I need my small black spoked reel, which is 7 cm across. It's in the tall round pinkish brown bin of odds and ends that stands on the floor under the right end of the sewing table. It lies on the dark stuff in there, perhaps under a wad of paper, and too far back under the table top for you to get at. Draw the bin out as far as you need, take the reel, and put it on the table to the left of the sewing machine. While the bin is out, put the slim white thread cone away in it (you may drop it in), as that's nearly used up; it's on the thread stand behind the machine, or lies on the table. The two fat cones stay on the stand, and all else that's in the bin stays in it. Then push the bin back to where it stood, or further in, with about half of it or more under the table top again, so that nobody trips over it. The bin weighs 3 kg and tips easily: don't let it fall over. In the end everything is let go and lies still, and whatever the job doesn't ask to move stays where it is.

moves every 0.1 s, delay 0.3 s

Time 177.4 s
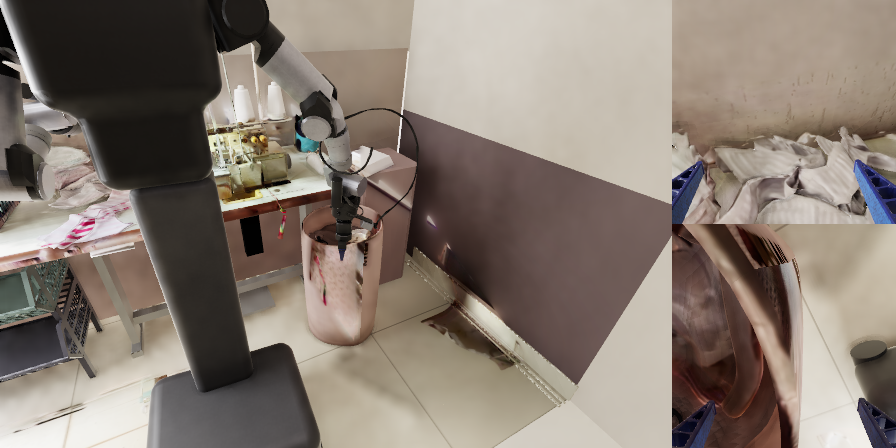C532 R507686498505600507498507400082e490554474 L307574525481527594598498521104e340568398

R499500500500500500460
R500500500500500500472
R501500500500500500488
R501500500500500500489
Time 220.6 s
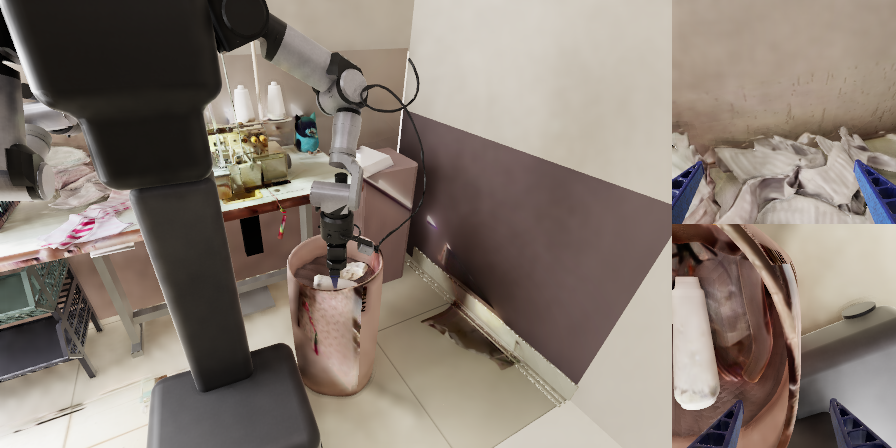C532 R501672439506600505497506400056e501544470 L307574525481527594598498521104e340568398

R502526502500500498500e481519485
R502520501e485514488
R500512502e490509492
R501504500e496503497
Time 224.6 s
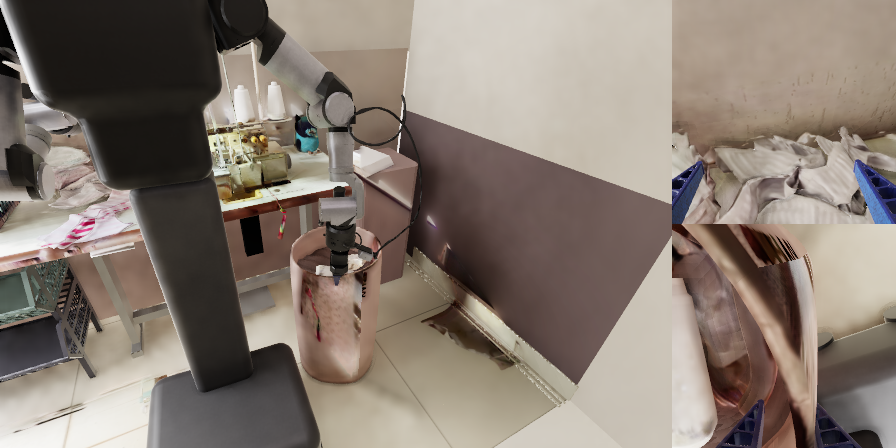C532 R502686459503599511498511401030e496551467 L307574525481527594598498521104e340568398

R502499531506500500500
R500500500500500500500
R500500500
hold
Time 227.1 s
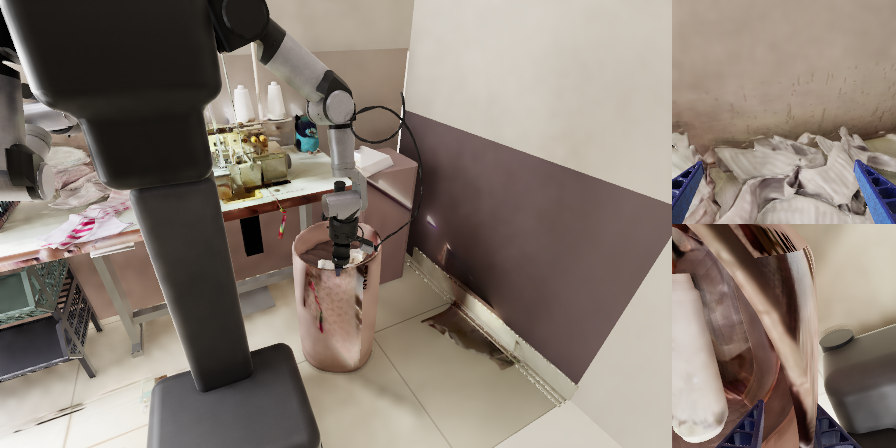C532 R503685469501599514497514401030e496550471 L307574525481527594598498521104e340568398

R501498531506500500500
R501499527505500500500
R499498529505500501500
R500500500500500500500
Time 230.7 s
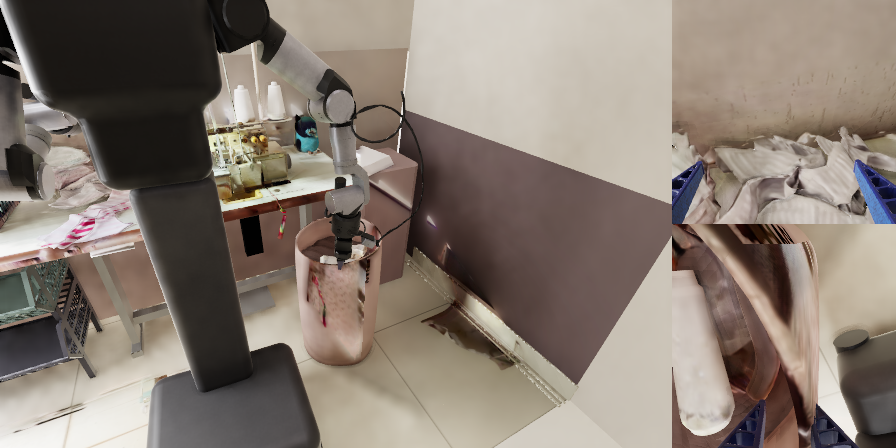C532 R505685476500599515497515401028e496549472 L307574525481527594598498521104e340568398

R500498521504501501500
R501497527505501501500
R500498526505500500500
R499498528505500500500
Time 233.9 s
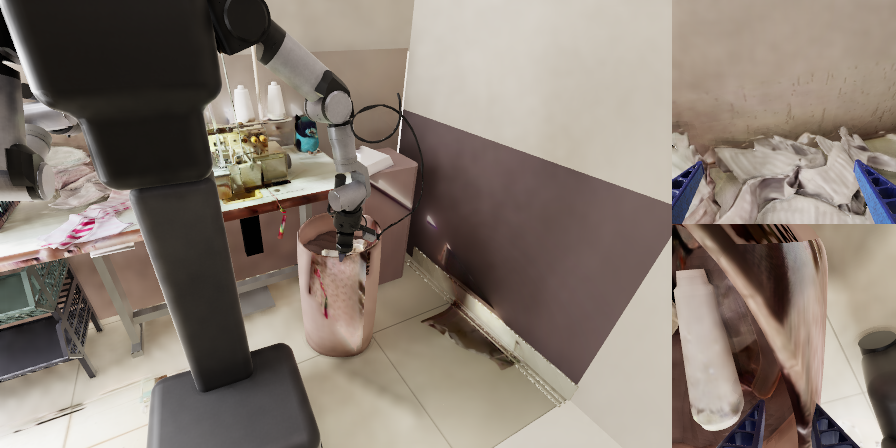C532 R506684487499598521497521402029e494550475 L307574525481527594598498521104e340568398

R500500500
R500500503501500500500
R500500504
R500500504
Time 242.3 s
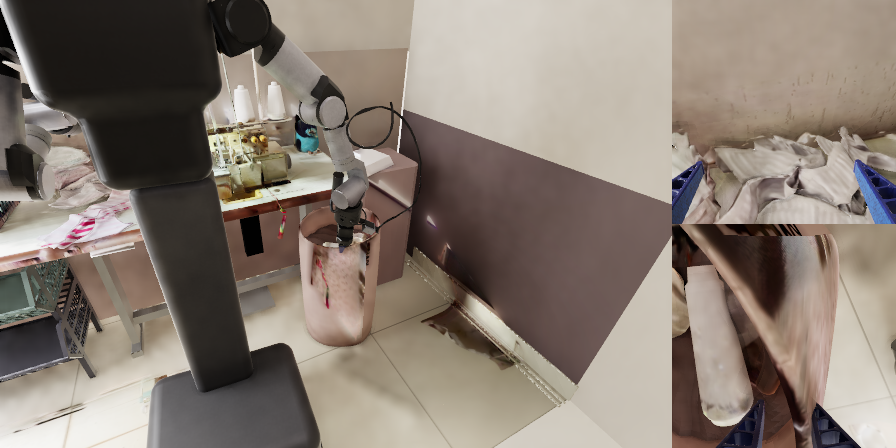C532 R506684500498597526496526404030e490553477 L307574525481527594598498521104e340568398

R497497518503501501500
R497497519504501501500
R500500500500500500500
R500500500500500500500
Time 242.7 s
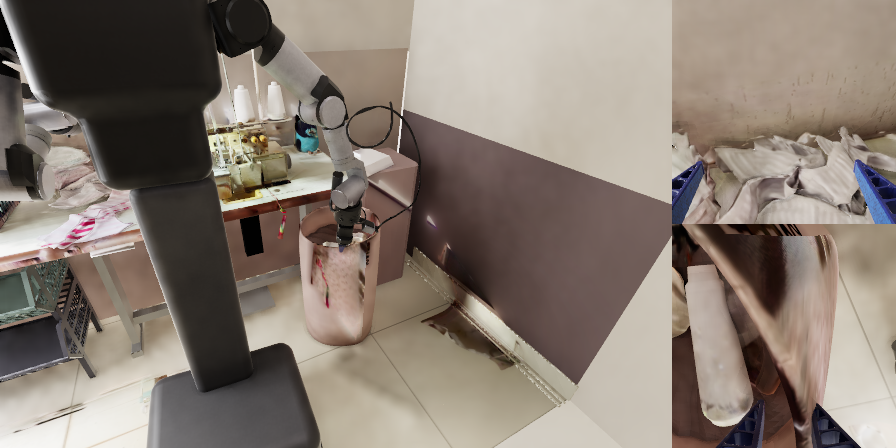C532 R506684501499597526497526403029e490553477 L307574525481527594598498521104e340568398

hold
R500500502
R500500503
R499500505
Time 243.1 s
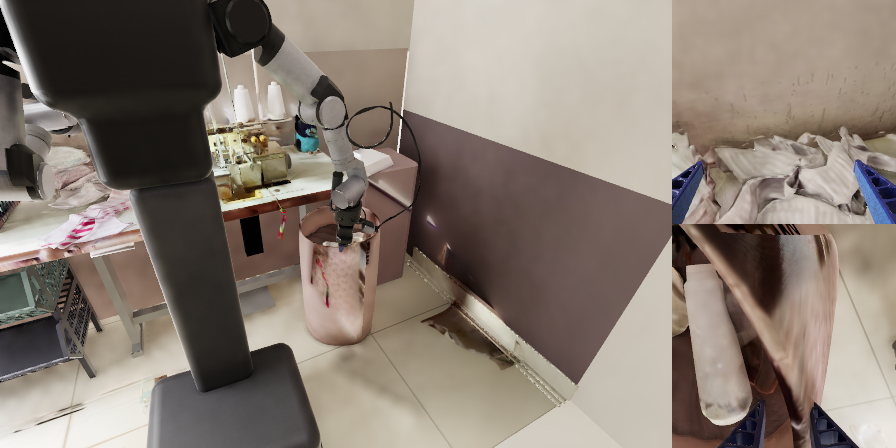C532 R506684501499596527497527404028e490553477 L307574525481527594598498521104e340568398

R499499506
R499499507502500500500
R498499509
R498499510
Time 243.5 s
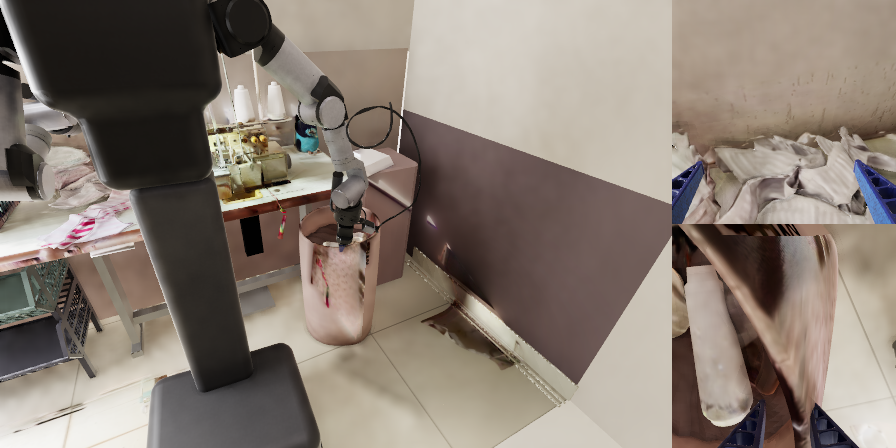C532 R506684501499597526497526403028e490553477 L307574525481527594598498521104e340568398

R498499511
R498499512
R498498513503501501500
R497498514503501501500
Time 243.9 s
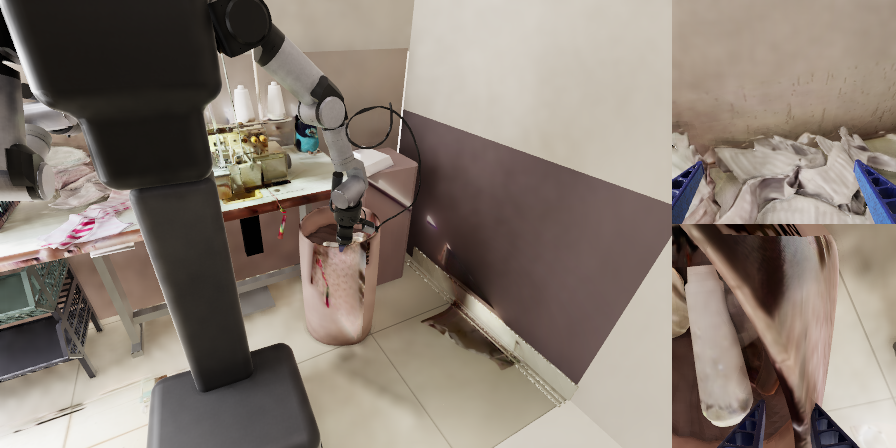C532 R506684501499596526497526404029e490553477 L307574525481527594598498521104e340568398

R497497515503501501500
R497497516
R497497517
R497497516
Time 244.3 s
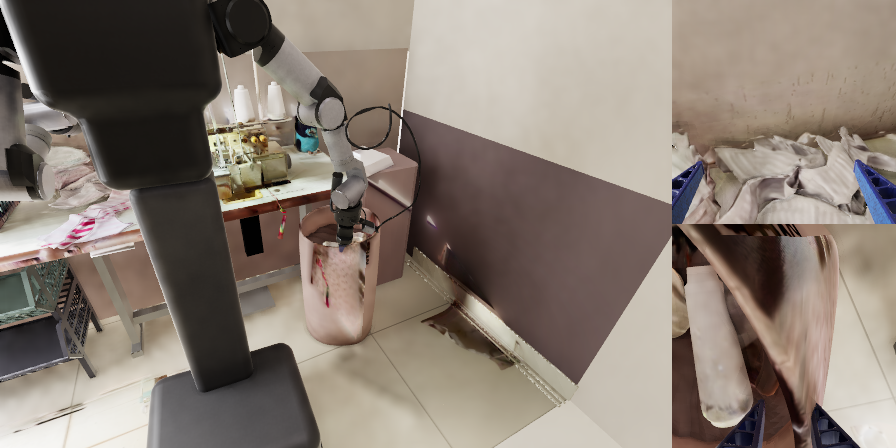C532 R506685501499596527497526404029e489553477 L307574525481527594598498521104e340568398

R497498515
R498498513
R498498512
R497497512
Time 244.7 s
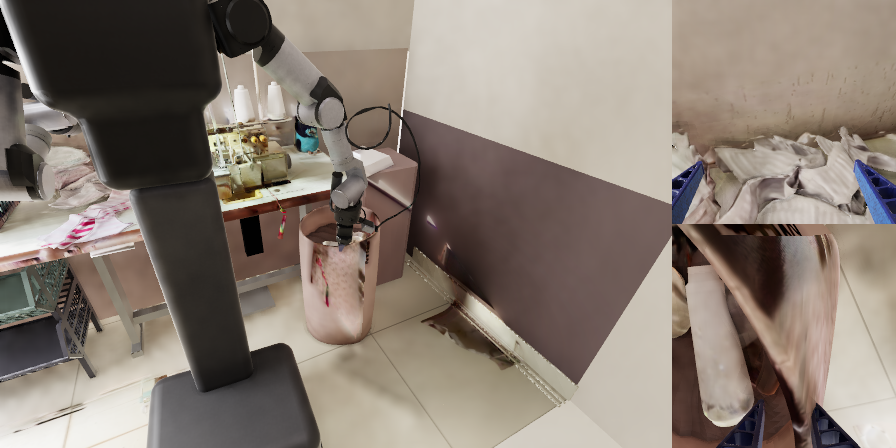C532 R506684503499596527496527404029e489554477 L307574525481527594598498521104e340568398

R497497512
R498498512
R498498512
R498486507502500500516
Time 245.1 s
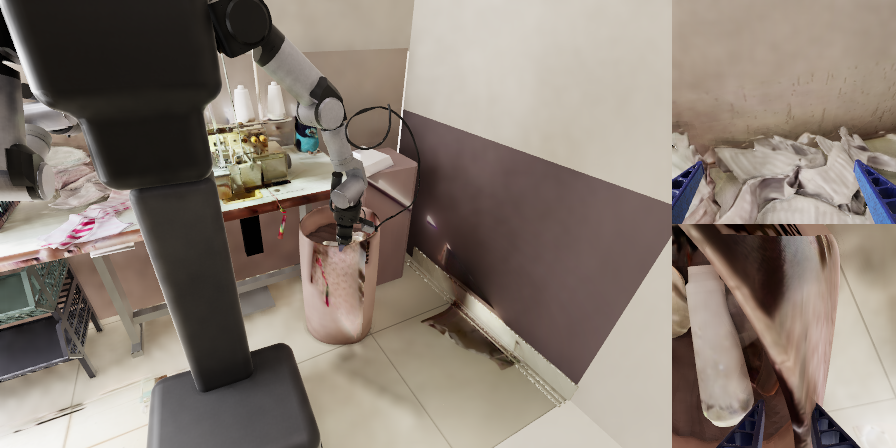C532 R506684503499596527496527404029e489553478 L307574525481527594598498521104e340568398

R498474502502500500516
R498469495501502502510
R493473484
R494474480
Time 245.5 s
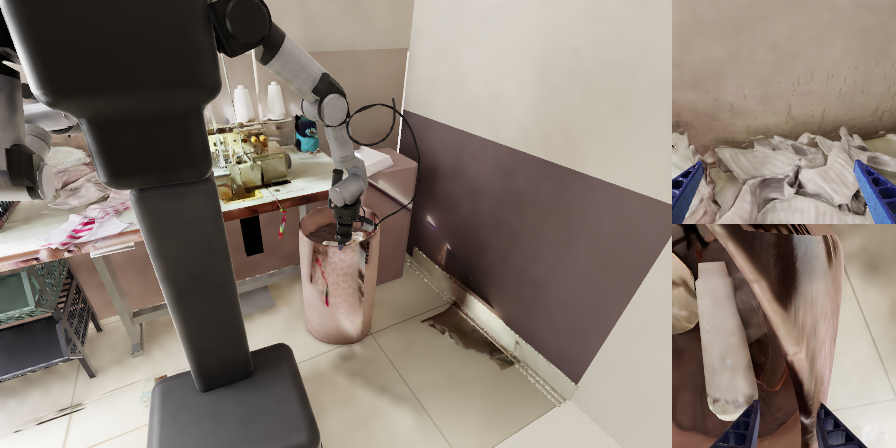C532 R506681504499596529498529404039e493549478 L307574525481527594598498521104e340568398

R496475480
R496477477
R496478476
R497488484
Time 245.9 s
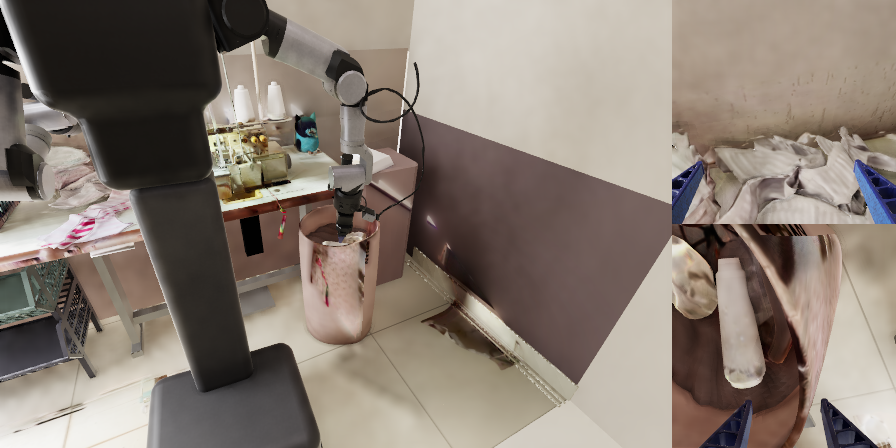C532 R506669499498596529497529404045e505535477 L307574525481527594598498521104e340568398

R499497494
R499500499
hold
hold
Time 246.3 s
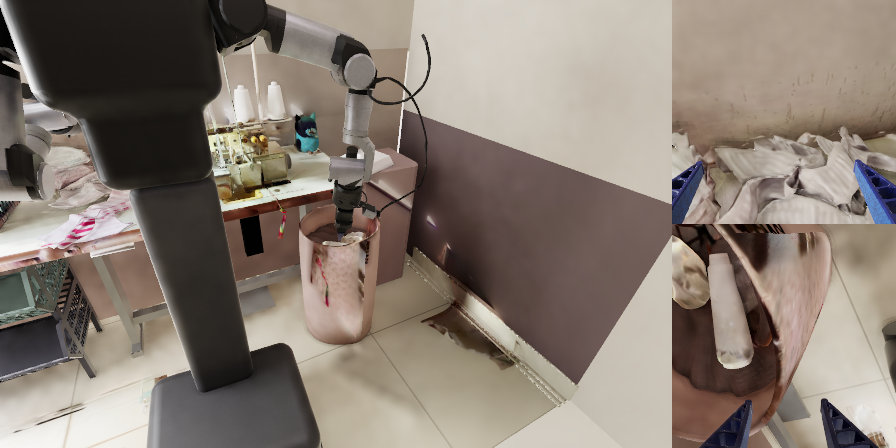C532 R505663493498596529496529404045e510528476 L307574525481527594598498521104e340568398

hold
hold
hold
hold
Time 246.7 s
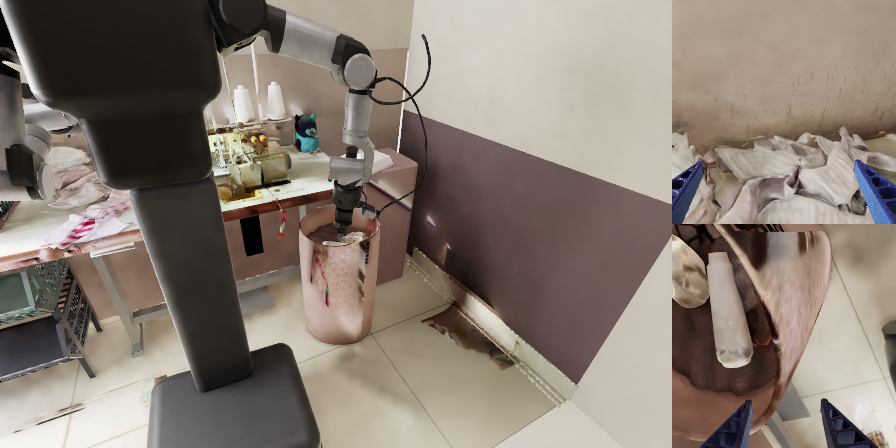C532 R505663492498596529496529404045e510528476 L307574525481527594598498521104e340568398

hold
hold
hold
hold
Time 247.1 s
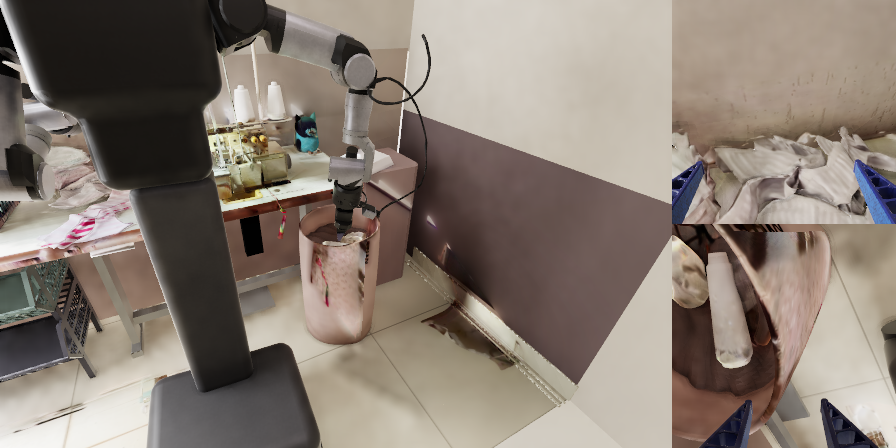C532 R505663492498596529496529404045e510528476 L307574525481527594598498521104e340568398

hold
hold
hold
hold
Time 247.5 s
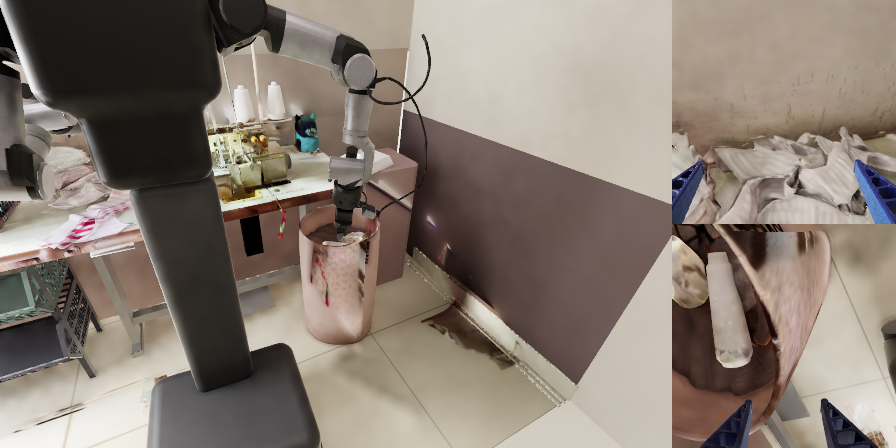C532 R505663492498596529496529404045e510528476 L307574525481527594598498521104e340568398

done
